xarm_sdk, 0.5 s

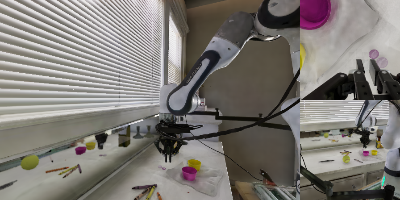R 468 -158 46, -1 0 -100, 98 20 -1, 16. Camera 425 517 330, 19 -98 -2, -98 -19 1
arm.set_servo_cartesian([467.9, -158.0, 46.3, -179.6, 0.2, 101.6])
arm.set_gripper_position(153)

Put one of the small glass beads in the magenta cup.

arm.set_servo_cartesian([376.4, -91.0, 71.2, -180.1, 0.3, 100.9])
arm.set_gripper_position(0)
